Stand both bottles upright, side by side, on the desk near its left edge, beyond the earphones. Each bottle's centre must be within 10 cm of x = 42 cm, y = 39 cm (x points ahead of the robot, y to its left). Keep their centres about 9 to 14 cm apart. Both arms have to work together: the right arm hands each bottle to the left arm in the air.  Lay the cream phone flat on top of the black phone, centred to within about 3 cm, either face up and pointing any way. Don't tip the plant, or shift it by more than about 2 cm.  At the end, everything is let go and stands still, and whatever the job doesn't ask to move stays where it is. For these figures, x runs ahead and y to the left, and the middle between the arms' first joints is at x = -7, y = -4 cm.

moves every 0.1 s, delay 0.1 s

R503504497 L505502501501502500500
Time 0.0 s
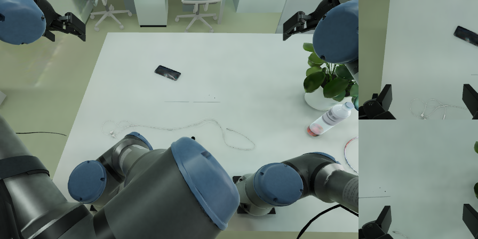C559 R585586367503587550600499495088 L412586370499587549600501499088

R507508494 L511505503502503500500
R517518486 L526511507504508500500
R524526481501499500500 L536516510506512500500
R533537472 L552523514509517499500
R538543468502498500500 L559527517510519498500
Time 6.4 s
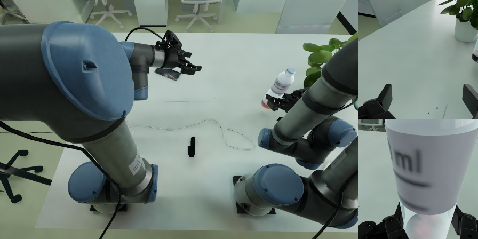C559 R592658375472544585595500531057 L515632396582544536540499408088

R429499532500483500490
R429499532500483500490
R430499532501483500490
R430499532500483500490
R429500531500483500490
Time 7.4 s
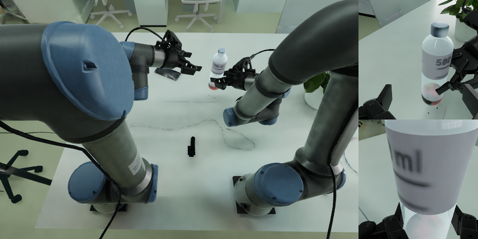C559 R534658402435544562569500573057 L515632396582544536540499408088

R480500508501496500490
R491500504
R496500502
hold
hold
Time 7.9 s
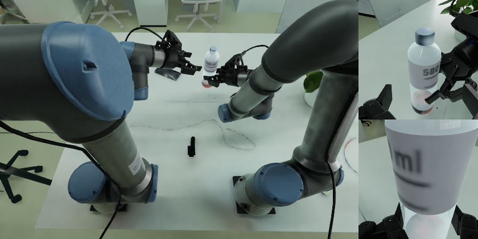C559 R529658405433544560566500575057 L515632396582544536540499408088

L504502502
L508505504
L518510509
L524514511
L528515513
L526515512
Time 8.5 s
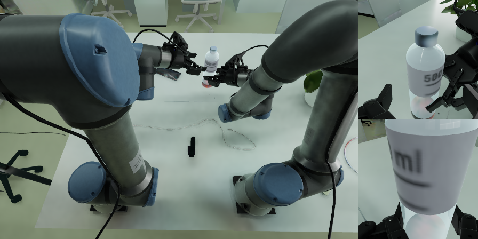C559 R529658405433544560566500575057 L524637399582544536540499408088

L525513512
L524513511
L519510509
L513507506
L506503503501499500460
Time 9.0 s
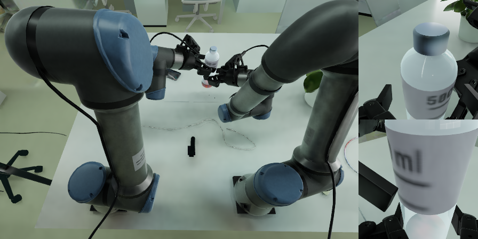C559 R529658405433544560566500575057 L533642404582544536540499408088

L502500501501499500460
L500500500500500500460
L499500499500500500460
L500500499500500500460
L500500500500500500460
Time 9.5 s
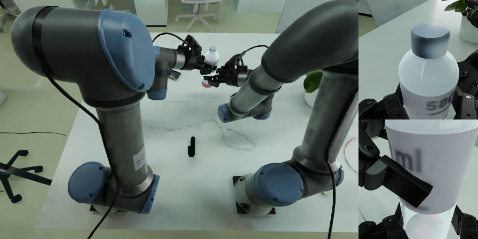C559 R529658405433544559566500575057 L534642404582544536540500409057

L500500500500500500460
L500500500500500500460
hold
hold
R500499500500500500531
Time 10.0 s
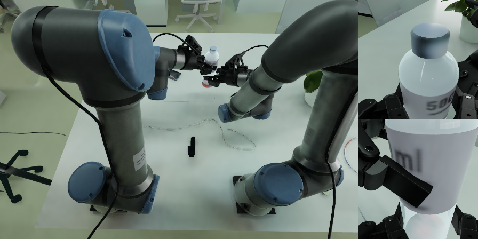C559 R529658405433544560566500575057 L534642404582544536540500409057

R500499500500500500531
R500499499500500500531
R500500499500500500524
R505498496499500500512
R509495493
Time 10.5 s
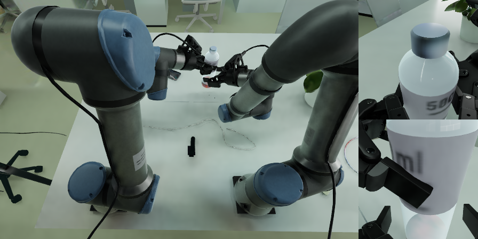C559 R529657404433544559566500575088 L534642404582544536541500409057

R521488483
R528482476
R542477466500501500500 L494500500500499500490
R549476460499503499500 L489500500500497500490
R558481456498508497500 L473499501500494500490
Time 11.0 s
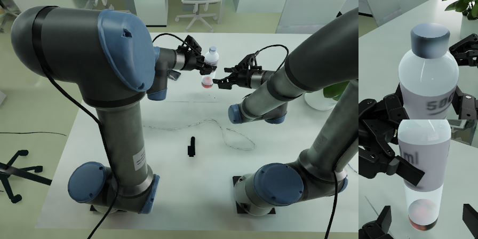C559 R543649392433545560567501574088 L532643404582544537542500409057

R560487457497512496500 L463499501500491500490
R562492458496515496500 L445499501500487500490
R562493457495516496500 L437499501500484500490
R562493457495517496500 L429499501500482500490
R562494456495517496500 L429499501500482500490
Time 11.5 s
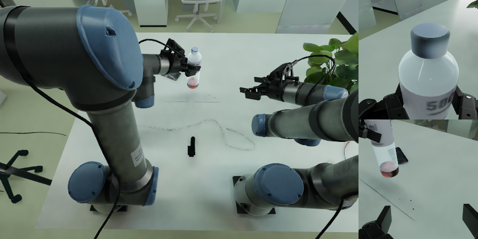C559 R568645374449552569580500560088 L512643404574544551557500418057

R562495457495518497500 L428499501501482500490
R562495456495519497500 L428499501501482500490
R561496456495520498500 L428500500500482500490
R561496455495521498500 L428500500500482500490
R561497455496522499500 L428500501500482500490
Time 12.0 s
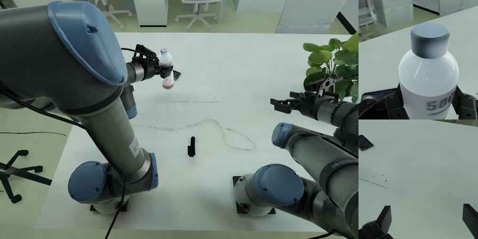C559 R596642354473559576594500533088 L479643405556544570578500437057

R562496455496524499500 L428500501500482500490
R562498454497527499500 L428499500500482500490
R561498453497529499500 L428499500500482500490
R561500453498531500500 L428500500500482501490
R561501453499532500500 L428500500500482500490
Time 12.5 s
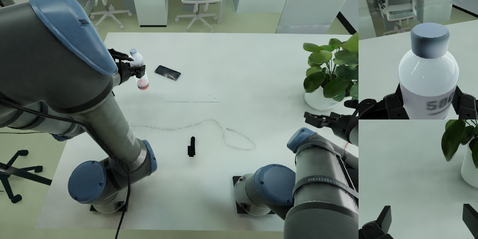C559 R627641330510564576599500487088 L442643405532544584594500465057

R561500453501535500500 L427500499500482500490
R561501452501536500500 L427500499501482500490
R561502451501537500500 L427500499500483501490
R561502451501537499500 L428501499500483500490
R560501451502538498500 L428500500500482500490
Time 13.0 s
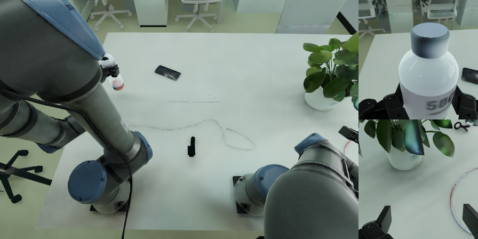C559 R655640308551562560577500436088 L409643405507544589600500492057

R560502451502539498500 L428500500500482500490
R557502453501538498500 L435506500500484500490
R555501455501536498500 L442512499500486500490
R544501464501530498500 L460521500500490500490
R537501470501525498500 L472525500500493500490
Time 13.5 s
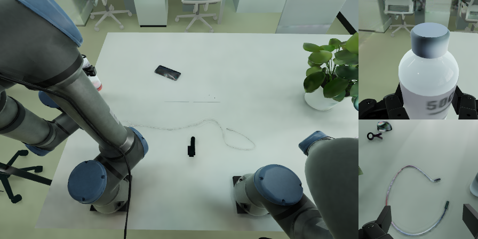C559 R680641287578559523528500404088 L382647405485544589599500516057

R523501481500516499500 L488523500
R517500486500511499500 L494517500
R507501494500505500500 L498507500
R503501497 L499504500
hold
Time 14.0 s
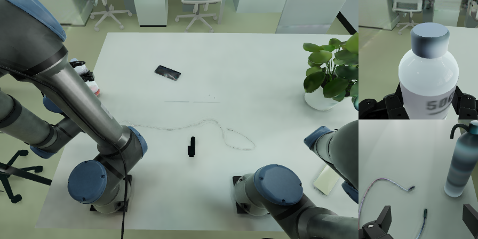C559 R687641281581558510512500401088 L379654405483544588598500519057

hold
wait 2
R504503497 L499503500
R507506494500500499500 L499506500
R517514485500501497500 L499509501
R523521479500502495500 L500511501
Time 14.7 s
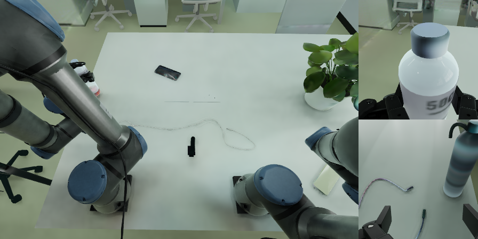C559 R689642280582557510512500401088 L378655405483544588598500519057

R534531469500503494500 L500510500
R540535465501503494500 L500508500
R542537463501503494500 L499504500500500500530
R539535466500503494500 L499502500500500500530
R531529472500502495500 L499500500500500500530
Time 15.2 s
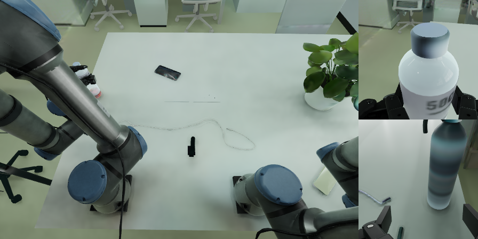C559 R706658264588548506507500400088 L378659405483544588598500519064

R526524476500502496500 L499499500500500500524
R517516484 L499500500500500500511
R512511489500501498500 L500499500
R505505496 L500499501
R502503498
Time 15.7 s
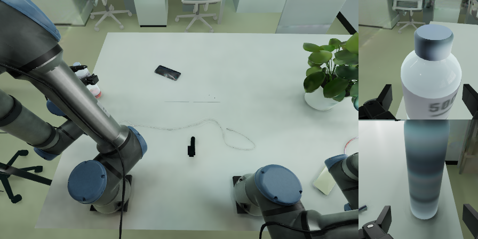C559 R714665257590544504505500400088 L378659405483544588598500519087

hold
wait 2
R505503500 L501497495
R510505500 L502494490
R522510501 L505486477498500500500
R529515501 L506480468496500499500
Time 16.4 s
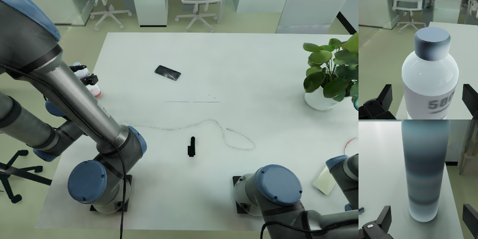C559 R717666257590544504505500400088 L379657403483544588598500519087

R533517501 L507477463495500499500
R530516501 L506479466496500499500
R529515501 L505485476
R528514501 L503489484
R521511500 L501496493
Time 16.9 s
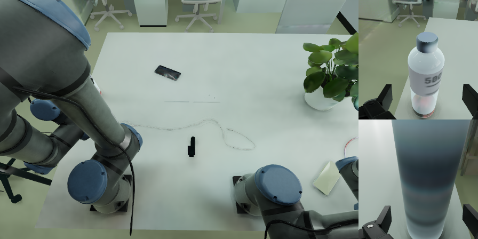C559 R731673257590544504505500400088 L381648389484549585598500519087

R514508500 L500499497
R506504500500500500460
R503502500500500500460
R500500500500500500460
R500500500500500500460
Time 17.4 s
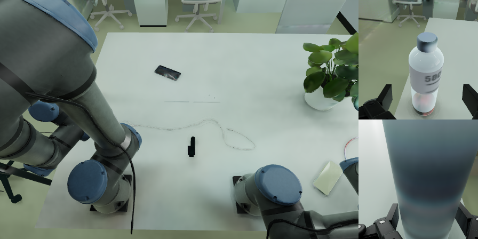C559 R735675257590544504505500400063 L381648388484549585598500519087

R500501500500500500460
R500501500500500500460
R500494500500500500460
R500488500
R493474505500497500490
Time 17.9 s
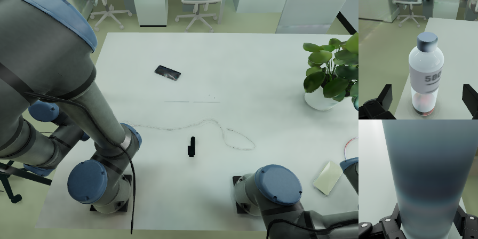C559 R735674257590544504505500400062 L381648388484549585598500519087

R488465510500494500490
R472468522500486500490
R461478531500481500490
R447487542500474499490
R443488546500472499490
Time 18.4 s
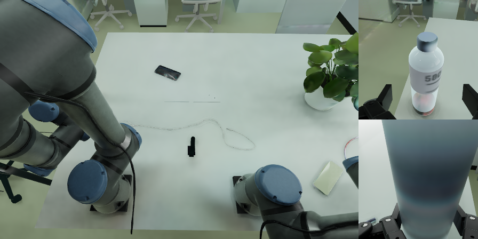C559 R722663269586545525528500404062 L381648388484549585598500519087

R439491548500470499490
R438491548500471500490
R438491547500471500490
R438491547500471500490
R438492548501471499490
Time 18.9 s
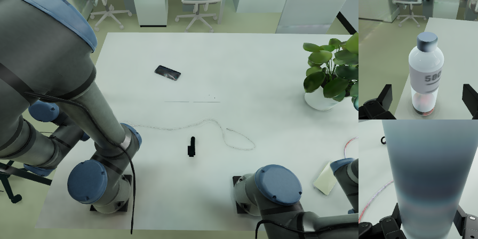C559 R694660291565545561568500427062 L381648388484549585598500519087

R437493549501471499490
R437493548500472499490 L505499500500502500500
R437493548500472499490 L510498500500503500500
R437494547500473500490 L523495500501507501500
R437495547501473500490 L531494500502510501500
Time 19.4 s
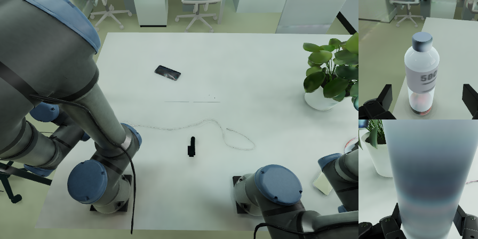C559 R665658313532544584593500464062 L385647388487549586599500515087

R437495547500473500490 L546491501503515501500
R436496547500474499490 L555490501503518500500
R436496547500475499490 L563489502503519500500
R436498546501476500490 L565490503502520500500
R436499545501478500490 L566491504502519500500
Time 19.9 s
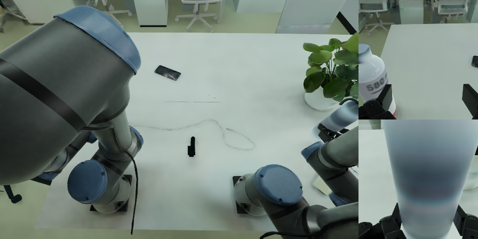C559 R636657335496544590600500504062 L410643388511546588599500488087

R435499544500480500490 L566490504501520500500
R435500543500482500490 L565491505501519500500
R435500542500483500490 L565490505501519500500
R434500541500484500490 L565492506501518500500
R434500541500485500490 L565492506501518500500
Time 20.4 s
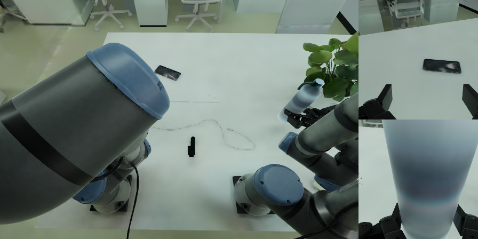C559 R607657355470544585594500533062 L440640390537544582591500458087

R434500541500486500490 L565493506500518500500
R434501541500487500490 L565493506500518500500
R434500541500487500490 L565492506500518500500
R434500541500487500490 L565493506500518500500
R434500540500487500490 L565493506500518500500
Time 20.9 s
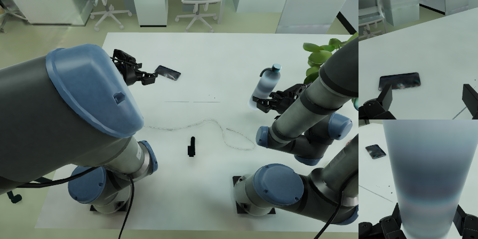C559 R577657375452544576585500553062 L471637392559544567575500434087

R434500540501488500490 L565493506500518500500
R434500540501488500490 L565493506500518500500
R434500540500489500490 L564493506500518500500
R436500538500489500490 L559494505500517500500
R439500536500490500490 L553494505500515500500
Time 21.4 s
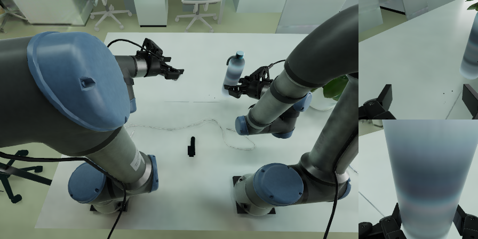C559 R547658393439544566574500568062 L500634394576544548553500415087

R449500530500491500490 L543495504500512500500
R457499525500493500490 L535496503500510500500
R473500516500496500490 L523498502500507500500
R481500511500497500490 L515498501500504500500
R493500504 L506499501
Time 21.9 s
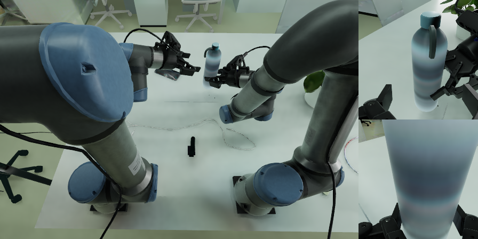C559 R529658404433544559566500575062 L515633395582544536541500409087

R496499502 L502499501
hold
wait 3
L504502502
L508505504
L518510508
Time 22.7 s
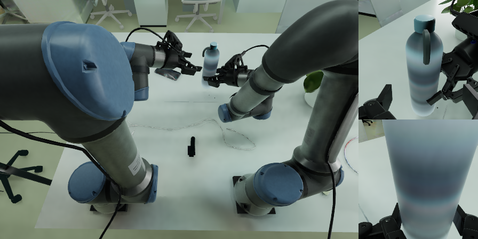C559 R529658404432544559566500575062 L516633396582544536541500409087

L524514511
L528516513
L527515512
L526514511
L525513510
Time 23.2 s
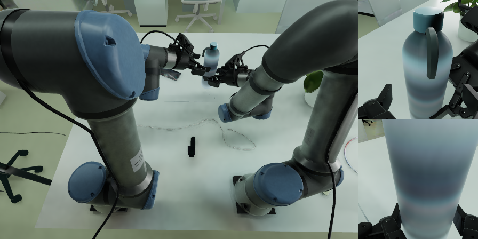C559 R529658404432544559566500575062 L528639401582544536541500409087

L519510508
L513507505
L506503502501501500460
L503501500501501500460
L501500500500500500460
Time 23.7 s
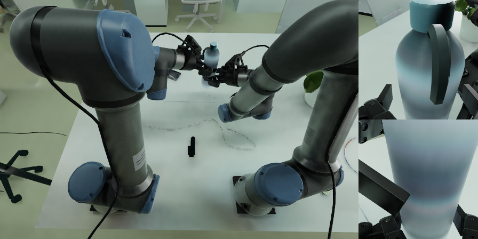C559 R528658404432544559566500575062 L534642404582544536540500408079

L500500500500500500460
L500500500500500500460
L500500499500500500460
L500500500500500500460
hold
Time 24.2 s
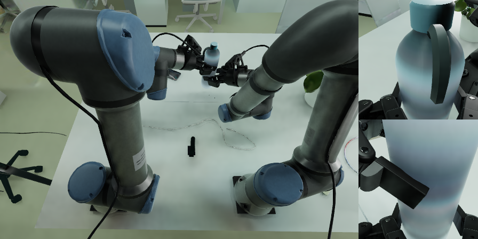C559 R529658404432544559566500575062 L534642404582544536540500408063

R500500500500500500525
R500500500500500500525
R500500500500500500525
R500500500500500500520
R505497496500500500507
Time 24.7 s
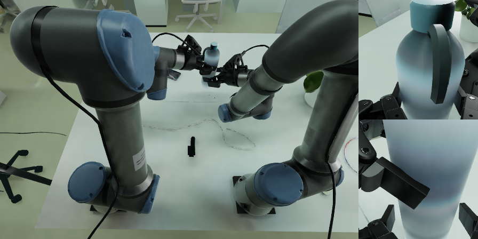C559 R528658404432544559566500575087 L534642404582544536540500408063

R509495493
R520488483
R528484477
R542479466498503498500 L496500500500499499490
R549479460497504497500 L492500500500497499490
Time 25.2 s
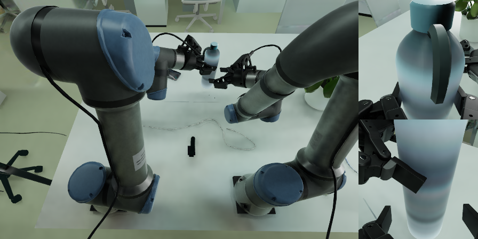C559 R538652396433545559566500575087 L533642404582544536540500408063

R555485455493509492500 L481501501500494500490
R557494455489512489500 L473500501500491500490
R557500456486516487500 L459499502500488500490
R556502457486516488500 L451498503500485500490
R554503456485517489500 L443499504500483500490
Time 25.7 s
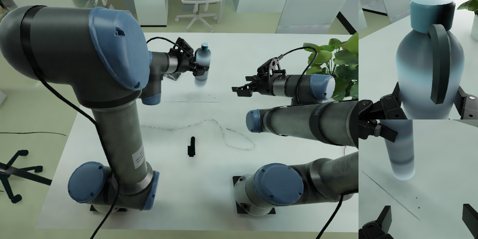C559 R563648375453564561579500561087 L519643405576544548553500415063

R554504455485517489500 L441498503500482500490
R555504453484519491500 L438499503500481500490
R557505452484520491500 L438499503501481500490
R558505451483522493500 L438499503501481500490
R557505450483522494500 L439499503500481500490
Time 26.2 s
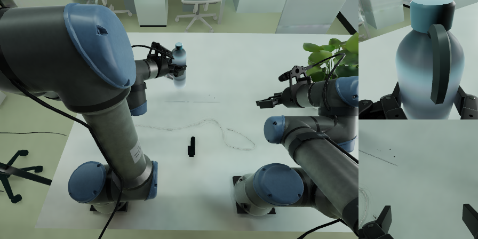C559 R588650353481584551594500535087 L492643406559544568576500435063

R556506449483523496500 L439499503500481500490
R555507449484524497500 L438499503500481500490
R555508449484525498500 L438499503501481500490
R554509448485526499500 L438499503501481501490
R553510447485527501500 L438500502500481500490
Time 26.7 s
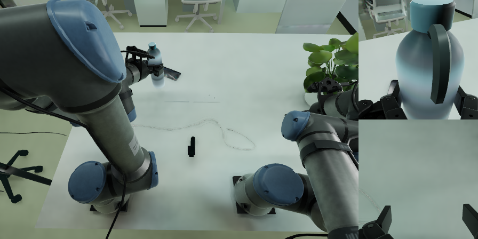C559 R613653330501595531600500497087 L463643408536544582592500460063

R552512446486529502500 L438499502500482500490
R551513446487530503500 L438499502500481500490
R550514445488531504500 L438499502501481501490
R549517445490531505500 L438499502500481500490
R548520445491532505500 L438499502500482500490
